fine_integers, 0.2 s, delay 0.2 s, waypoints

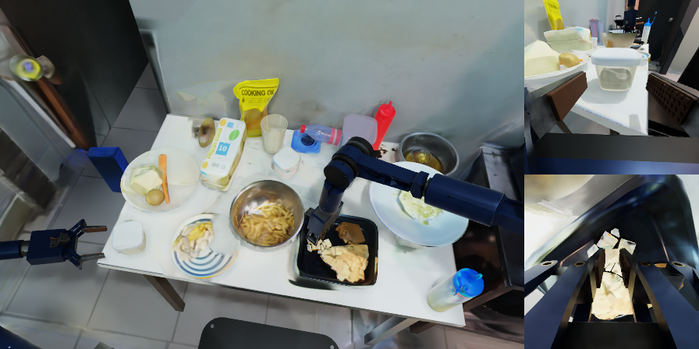R 435 -95 32, 1 0 -100, 82 -57 1, 19. L 320 497 49, 34 -92 -20, -94 -35 -1, 73. Camera 17 -1 931, 56 9 -82, 16 -99 0
43500,-9522,3218,27759,14574,67,1926,31976,49654,4872,16401,-11491,13444,7332

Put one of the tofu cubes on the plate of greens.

43478,-9536,4253,27808,14569,-26,1835,31991,49676,4862,16441,-11486,13411,7540
